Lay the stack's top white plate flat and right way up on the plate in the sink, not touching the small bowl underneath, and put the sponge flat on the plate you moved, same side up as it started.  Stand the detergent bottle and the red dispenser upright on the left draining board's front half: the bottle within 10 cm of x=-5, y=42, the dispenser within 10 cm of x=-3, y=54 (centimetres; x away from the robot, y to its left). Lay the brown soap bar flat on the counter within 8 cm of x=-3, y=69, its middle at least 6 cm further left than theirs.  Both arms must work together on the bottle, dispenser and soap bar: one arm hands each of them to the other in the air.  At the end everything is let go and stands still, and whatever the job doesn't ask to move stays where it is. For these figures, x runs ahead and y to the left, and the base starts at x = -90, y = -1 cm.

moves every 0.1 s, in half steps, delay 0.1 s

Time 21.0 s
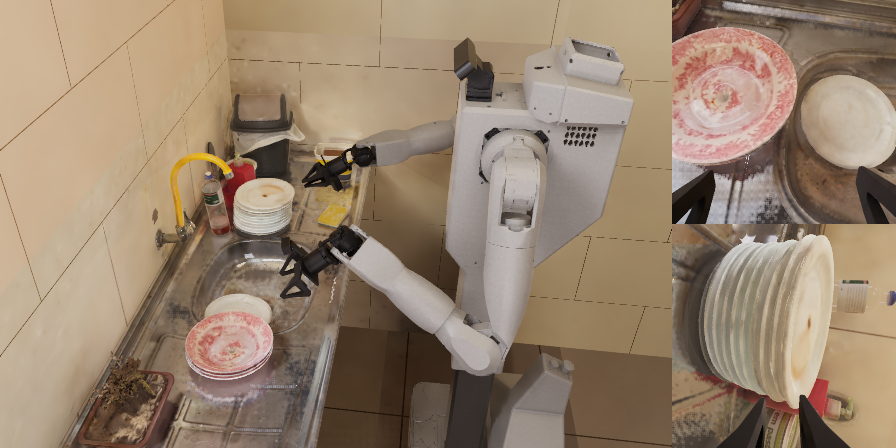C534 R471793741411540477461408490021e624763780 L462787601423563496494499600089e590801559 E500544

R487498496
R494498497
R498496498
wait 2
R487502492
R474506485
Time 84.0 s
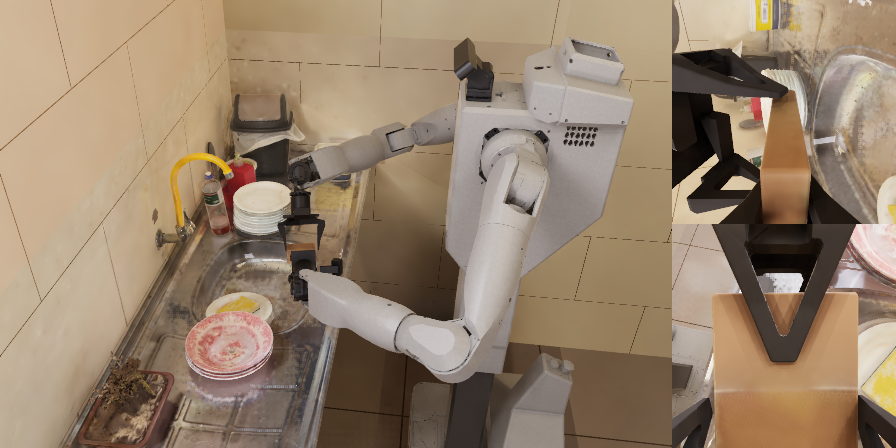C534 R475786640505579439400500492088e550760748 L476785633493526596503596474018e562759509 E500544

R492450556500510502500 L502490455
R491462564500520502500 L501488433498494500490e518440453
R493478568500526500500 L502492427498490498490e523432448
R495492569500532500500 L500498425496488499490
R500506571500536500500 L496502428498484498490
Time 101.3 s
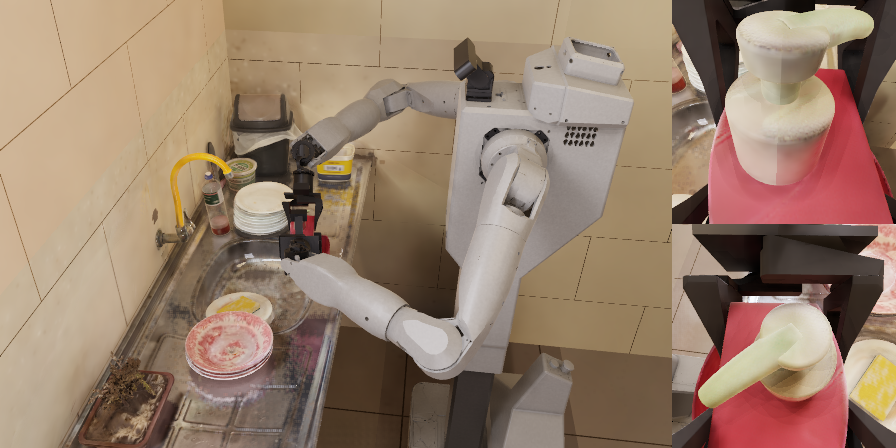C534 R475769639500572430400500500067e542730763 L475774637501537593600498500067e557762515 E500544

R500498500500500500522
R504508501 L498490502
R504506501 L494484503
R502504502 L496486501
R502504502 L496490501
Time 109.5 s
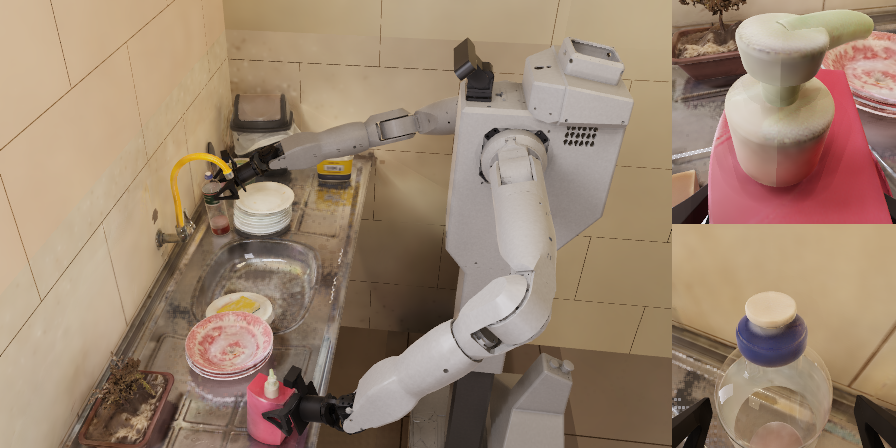C534 R398788722413544479475495597088e551753757 L461802514415533540542500591076e584707483 E500544

R492492497500500500460 L508512501
R494488501500500502460 L510512501
R496488501500500502460 L510512499
R496486499498500502460 L508510499
R496488501498500502460 L506506499
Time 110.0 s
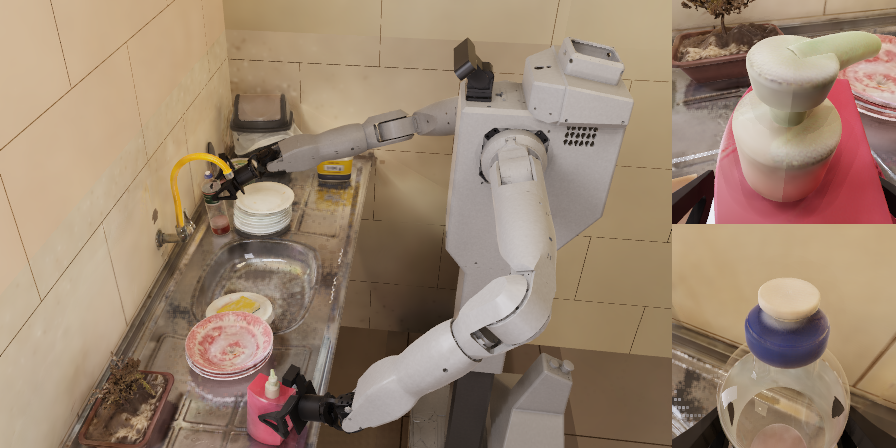C534 R397789721413545479475495597061e550753755 L460801514414533540542500591088e584706483 E500544

R496490501 L523498493
R498492500 L542488482
R498464498 L551476475
R500436500 L549470473
R498438500 L530476484
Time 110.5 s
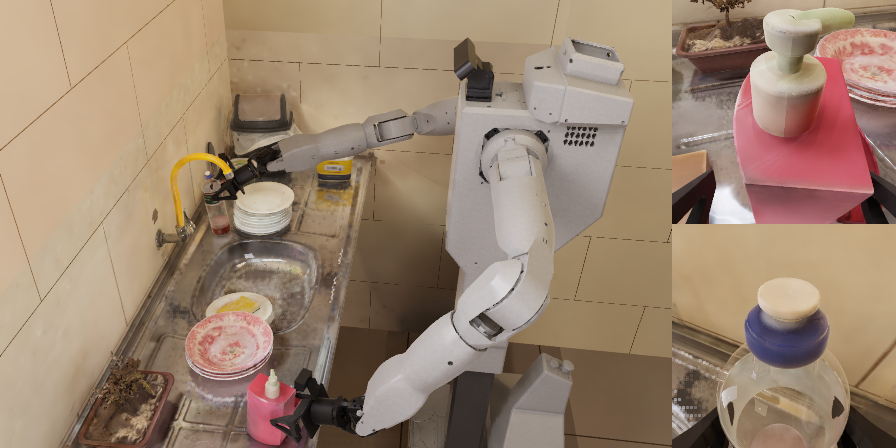C534 R397787720414546478474496596061e549752756 L470799509415534539542500591088e582696483 E500544

R495426507 L528480486
R499428506 L537480487
R502436502e501490506 L541484486
R498424502e499490504 L533476493498504502500e512464502
R500426500 L533470508500506502500e518466502
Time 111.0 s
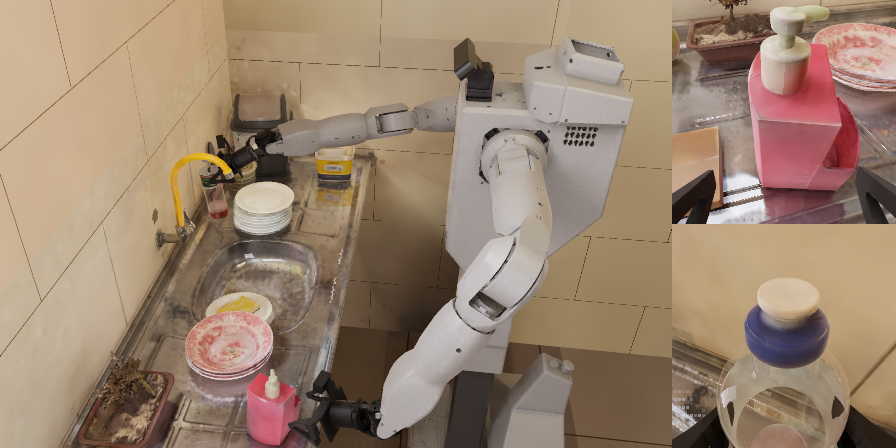C534 R396771721413544479474496597061e549748759 L478798505415536539542500591088e581685484 E500544

R501440496 L530468514503506504500
R506434497 L520468530503510504500
R512426498500498500490 L512470543503514504500
R510432499 L514480541502512502500e516494498
R528448496500494502490 L514482546504512501500e522500495
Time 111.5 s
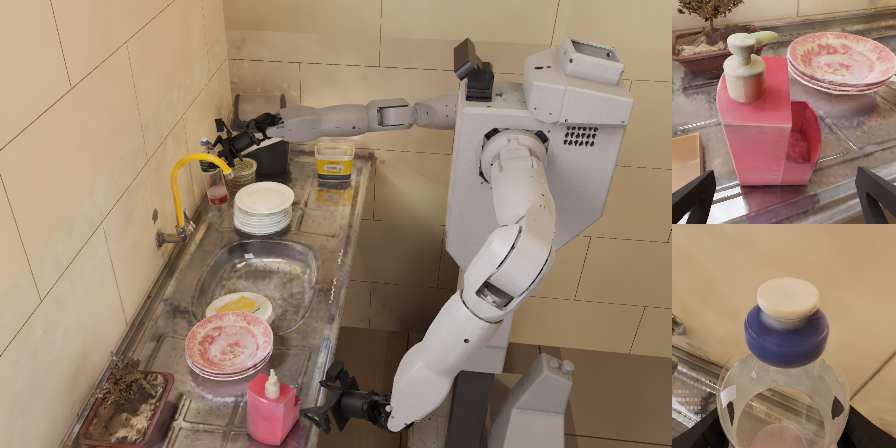C534 R398757719414545478473496596061e549745761 L485792511418533546549499587088e583680485 E500544

R552468485500490502490 L512476557505516503500
R567488477500488500490e545512534 L512474571507518505500
R568506481500490498490e546516530 L515476567505518503500
R568518481501488496490 L519480566505518503500e516502496
R568514479502488498490 L515478565505518503500e520506495
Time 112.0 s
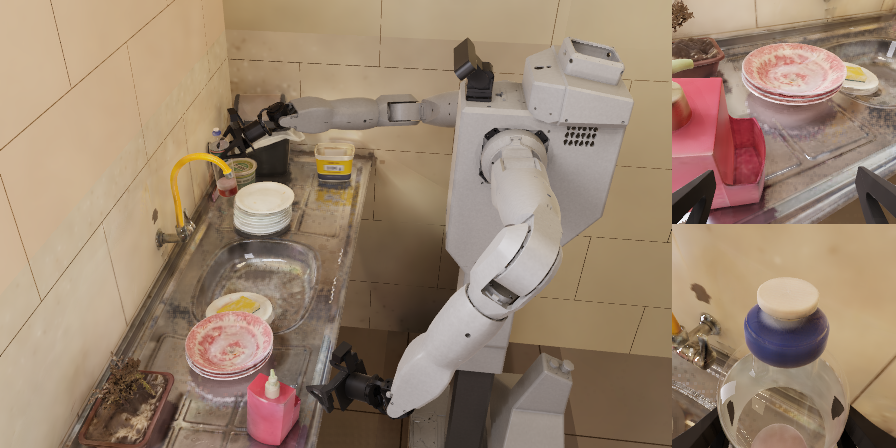C534 R410749714415543470465495594061e556744768 L490789525425530558560497580088e586679484 E500544

R566510479500488498490 L505470570507516505500
R566506479500488500490 L506474576506516503500
R564502481500488500490 L506478572505516503500
R566502479500488500490 L505484568504516501500e511520494
R566502479500488500490 L501484568504516501500e511528492
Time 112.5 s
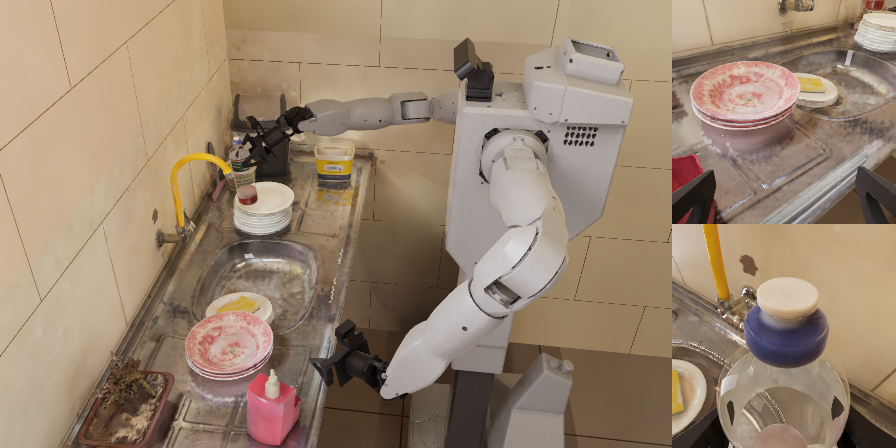C534 R426752708419545462455495589061e566745775 L492784541433527569571496570088e588681484 E500544

R565502477498488500490 L494478575506516503500
R563502473498488500490 L490476576507516505500
R561506472500488500490 L488480572505514503500
R560508464500488498490 L489486568504512501500
R557508460500488498490 L487484570504512501500
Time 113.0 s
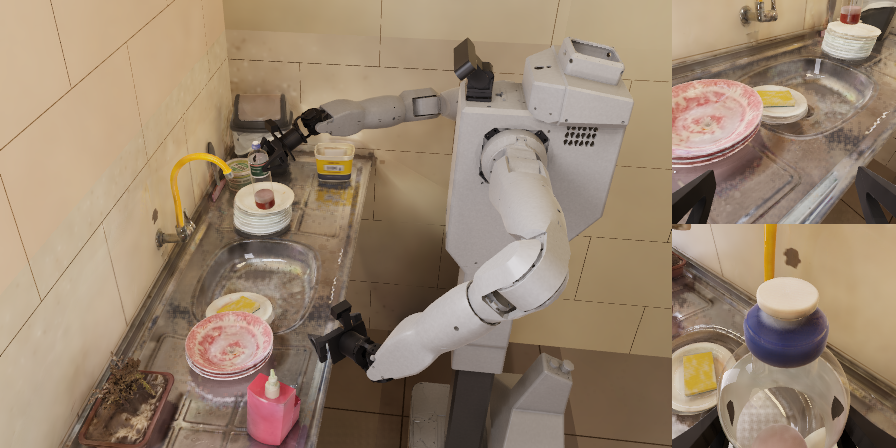C534 R440752701424544453446495584061e575744781 L491781558442524578579495561088e588688483 E500544

R555510456500486500490 L487484570504514501500
R552510453500486500490e518512502 L487484570506514503500
R548512451500486500490e514514498 L485484571506512503500
R545514447500486498490 L487486570504512501500
R541514442500486498490 L487484570504514501500
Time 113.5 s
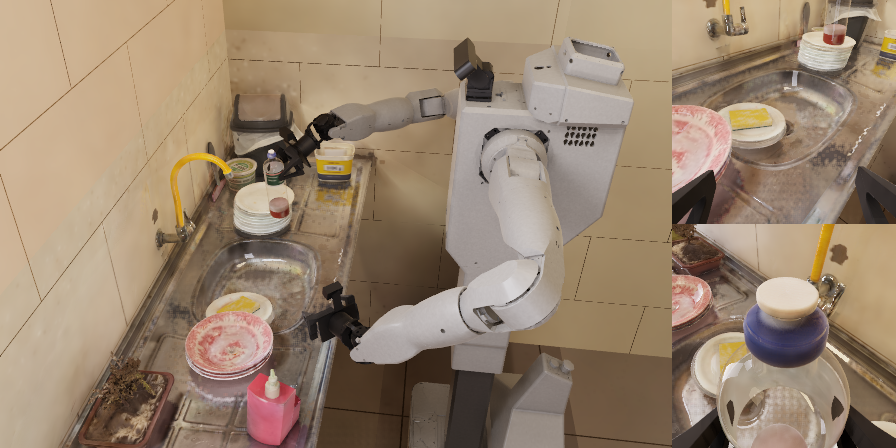C534 R454755689430545444436495576060e579746782 L487779576452521585586494550088e586701483 E500544

R538508438500486500490 L485482571505514503500
R534508435500488500490 L485482571506512503500
R531510433500488500490 L485484571506512501500
R527510432500486500490 L485484569504514501500
R525510432500486500490 L485480569505514503500
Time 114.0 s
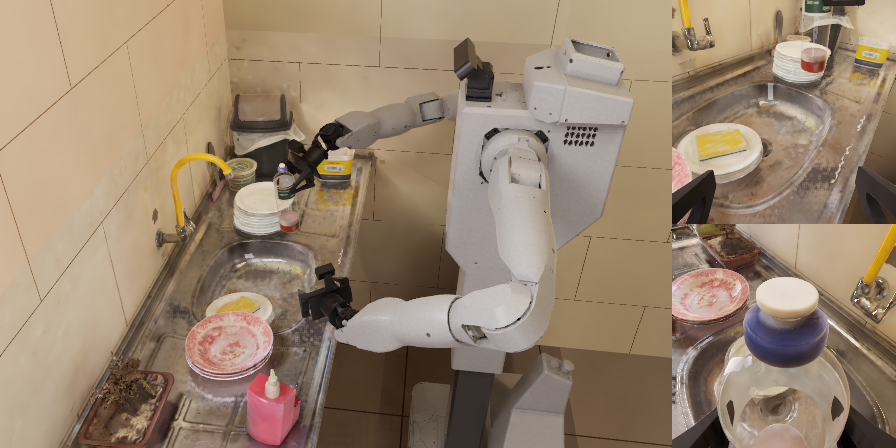C534 R461758676436545438429495570060e577748780 L485776591461518590591494540088e583715484 E500544

R525512432498488498490 L483480569506512503500
R523506430498488500490e480526470 L483482569506512503500
R523506430500486500490 L483486571505512503500
R525508430500486500490 L481486571505512503500
R525510432500488500490 L481488569505512503500
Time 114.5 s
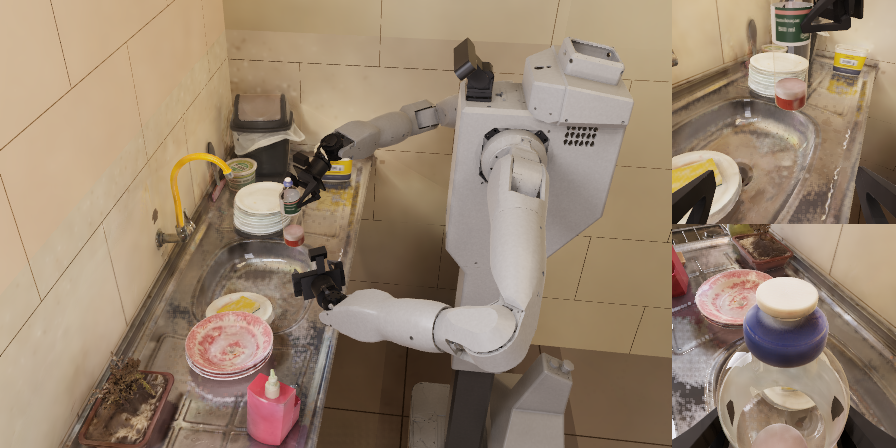C534 R465760660443545431422495562060e572753774 L482774608472515595595494530088e577732489 E500544

R525510434498488500490 L483490567506510503500
R516502455498492500490 L490492544504506501500
R515500462498492500490 L493498537502506500500
R511498464500494500490 L494502533500506502500
R511500464500494500490 L491502536502504502500
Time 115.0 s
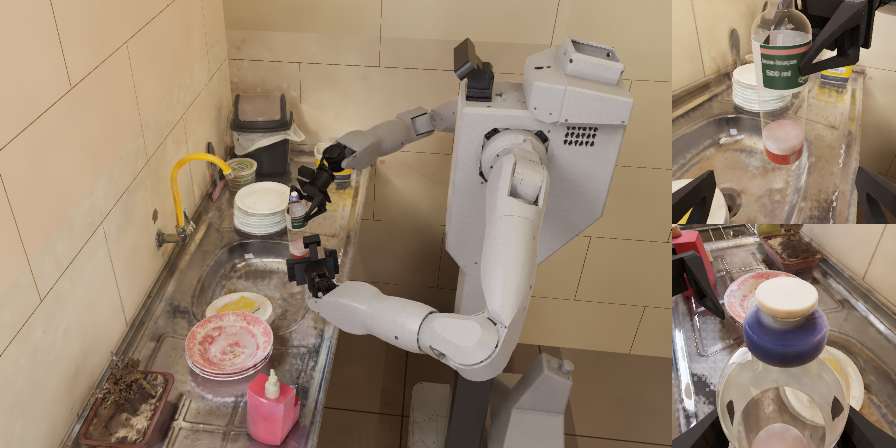C534 R470764648449545427417496556060e569757769 L479773619478512597597495523088e571744496 E500544

R510498466500494500490 L494498533504504499500
R507500475 L496500527502504500500
R505500481500496500490 L495500519
R506502483 L496498517500504502500
R504498485500496502490 L498500516e496520515
